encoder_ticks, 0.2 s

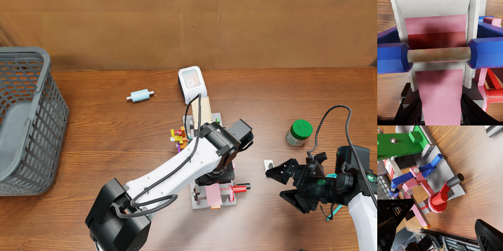R joints -19 64 48 -67 -44 20, 215 -198 175, 32 62 -72, -48 -55 -68, 83. L joints -48 111 95 -75 0 -53, 245 -25 135, 0 1 -100, 8 -100 -1, 39. Camera 20 36 866, 48 0 -88, -2 -100 -1
1837,2781,2599,1282,1545,2279,83,1507,3309,3127,1199,2048,1440,39

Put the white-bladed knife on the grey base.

1837,2781,2599,1282,1545,2279,84,1507,3309,3127,1199,2048,1440,52
